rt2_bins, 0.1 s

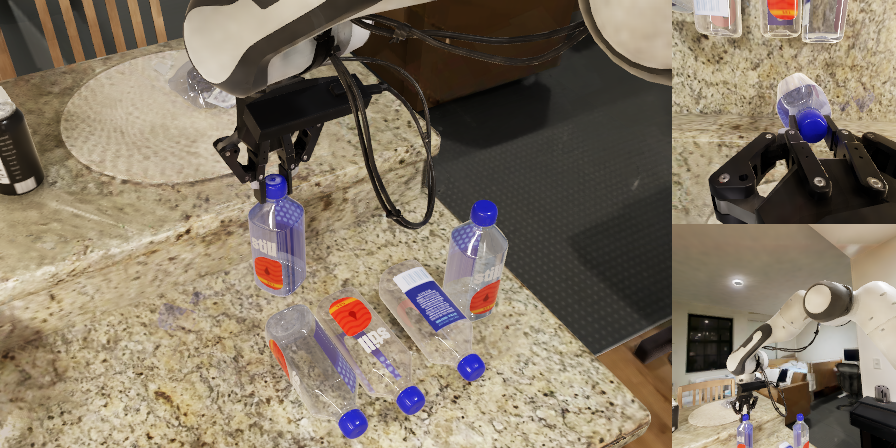R 658 134 174, -1 1 -100, -1 100 1, 31. Camera 23 421 741, 64 -38 -67, -51 -86 0

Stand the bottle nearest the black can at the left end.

0 127 128 131 128 128 128 255
